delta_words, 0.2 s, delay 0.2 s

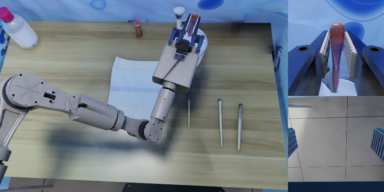R 515 637 128, -2 100 -1, 8 1 100, 81. L 109 547 406, 35 -2 94, 94 1 -35, 17. Camera 768, -5 94 33, 100 5 0

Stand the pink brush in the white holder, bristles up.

R right 0 L right 2 down 14 away 1 tipnear 1 close 17
